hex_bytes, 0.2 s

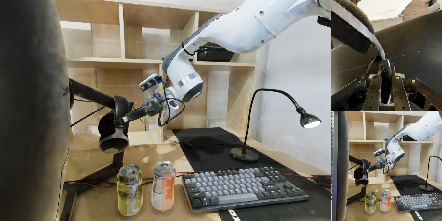R -156 113 435, -77 31 -56, 50 -25 -83, 12. Camera 338, 0 16 99, 100 0 0

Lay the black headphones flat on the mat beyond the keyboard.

77B81D79F80081780FFFE
